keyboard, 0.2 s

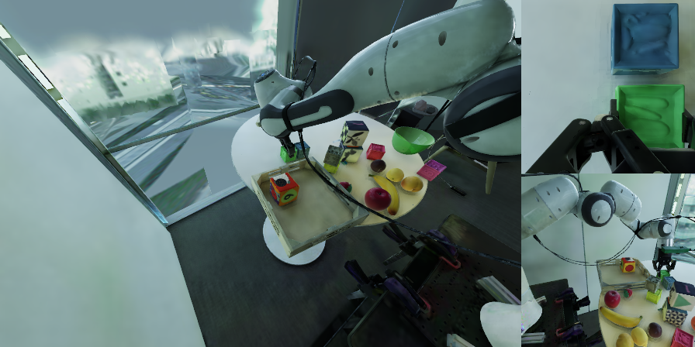R 123 479 597, 33 94 11, 32 0 -95, 50. Camera 516, -1 72 69, 100 1 0

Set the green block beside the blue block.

> x40
